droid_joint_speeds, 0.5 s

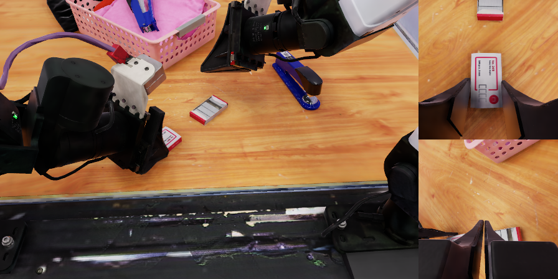R joints 29 84 30 27 -24 27, 283 -56 87, 51 74 -43, 48 -66 -57, 2. L joints -68 84 12 41 -22 -12, 164 39 19, 63 -60 -49, -69 -73 1, 38. Camera -218 -27 437, 68 -4 -74, -6 -100 0

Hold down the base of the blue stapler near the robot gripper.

[-0.19, -0.42, 0.30, -1.01, 0.16, -0.33, 0.33, 0.00, -0.14, -0.02, 0.05, 0.00, 0.01, 0.39]
